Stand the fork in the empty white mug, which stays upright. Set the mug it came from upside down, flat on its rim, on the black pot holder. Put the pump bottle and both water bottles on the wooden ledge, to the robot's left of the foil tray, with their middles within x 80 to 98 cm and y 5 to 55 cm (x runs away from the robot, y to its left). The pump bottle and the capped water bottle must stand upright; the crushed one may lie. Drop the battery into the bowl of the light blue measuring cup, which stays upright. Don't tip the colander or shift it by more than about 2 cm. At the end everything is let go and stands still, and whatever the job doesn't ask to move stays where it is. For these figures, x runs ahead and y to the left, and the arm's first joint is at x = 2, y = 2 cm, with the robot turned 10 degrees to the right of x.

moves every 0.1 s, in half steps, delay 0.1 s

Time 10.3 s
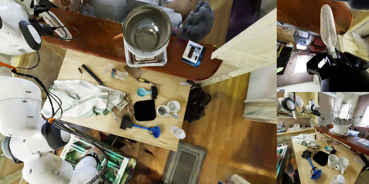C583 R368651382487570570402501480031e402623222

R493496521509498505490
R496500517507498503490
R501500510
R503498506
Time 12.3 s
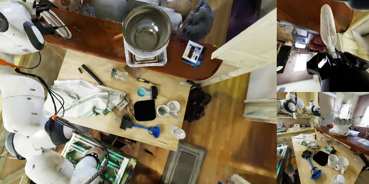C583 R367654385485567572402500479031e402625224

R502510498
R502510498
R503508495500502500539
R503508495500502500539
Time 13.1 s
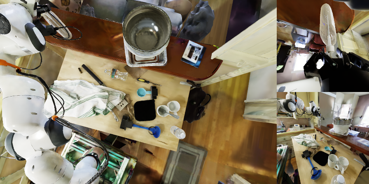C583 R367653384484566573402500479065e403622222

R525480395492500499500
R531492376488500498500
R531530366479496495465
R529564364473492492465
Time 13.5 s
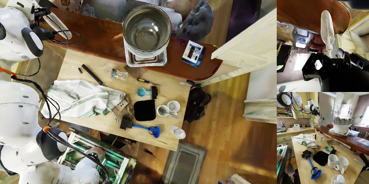C583 R369650375485568572402501479069e405613215

R527606367466488489467
R526636369460486488477
R524652373456486486486
R520654376454484486500
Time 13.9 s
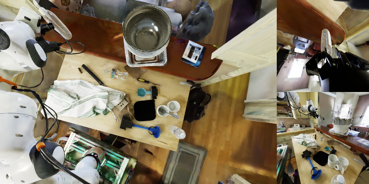C583 R373667357487580559404505472035e408605206

R519650380454484488500
R519644382454484488500
R520642386454486488500
R520640388454486488500
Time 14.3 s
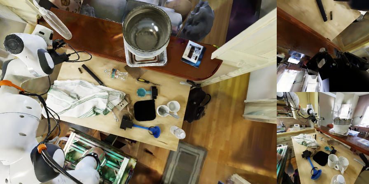C583 R375688344490591541407506464034e408604205

R516644401456486488500
R514650415456484488500
R511656436458484488500
R509660452458486488500
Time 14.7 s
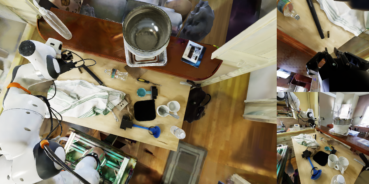C583 R378709328494598519411504455034e408606207

R506632473466488489500
R503602492473492492500
R499556508483496494500
R498524514492498497500
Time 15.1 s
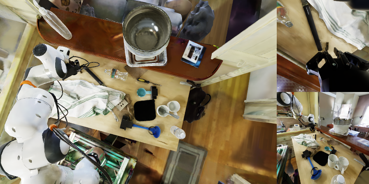C583 R379729321499600503414501450034e407612214

R496502515
R497496510
R497496508
R499498506
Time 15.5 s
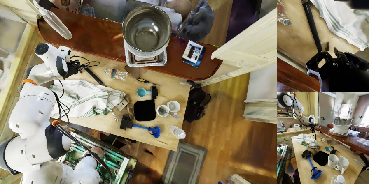C583 R379731322500600501414500449034e407615217

R499500506
R497504507
R499504504
R498504502
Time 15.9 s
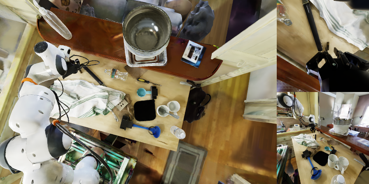C583 R379731323500600500414500449034e407616217

hold
hold
hold
hold
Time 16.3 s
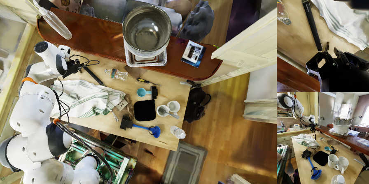C583 R379731323500600500414500449034e407616218

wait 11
R502504498
R500510498
R500528500
R498546502
R497566505
R495578509
R494574513
R494564515
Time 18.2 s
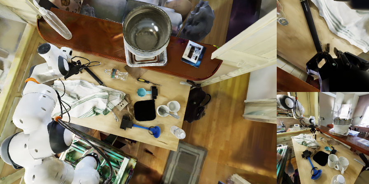C583 R379738322501600498414500449034e406619220

R494550517
R492540517
R492534517
R492534517
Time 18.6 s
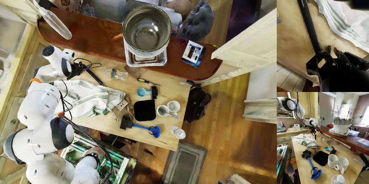C583 R379744322501600498414500449034e406622222

R494532517
R494532517
R494528517
R495522519
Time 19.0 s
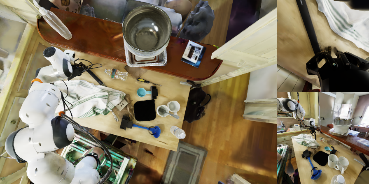C583 R379746322501600498414500449034e406622223

R495518519
R493516519
R493514519505500503466
R493514519505500503466
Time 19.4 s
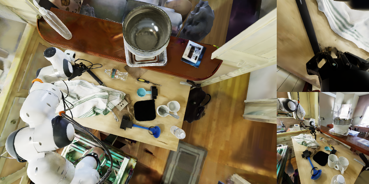C583 R379747322501600498414500449032e406623223

R494516515502500502468
R495516509500500502478
R495516505500500502486
R496516503500500502486
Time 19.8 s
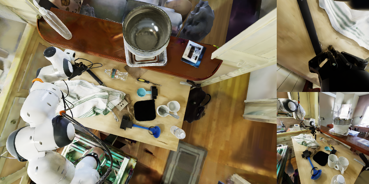C583 R379747324501600500414500449014e406623223

R496516503500500502486
R496516503
R496516503
R496516503
R496516503
R496516503
R496516503
R496516503
R496516503
R496516503
R496516503
R496516503
R496516503
R496506503
R496496501
R500466500
R502436498
R517408490
R533390475
R563394459496504501490
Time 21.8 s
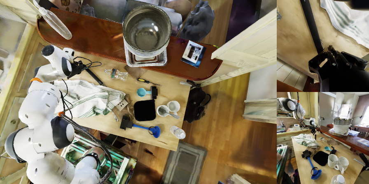C583 R379741326501600501414501449014e406621222

R587410443494506503490
R618438424494506503490
R639460411495508505490
R651476401495508505490
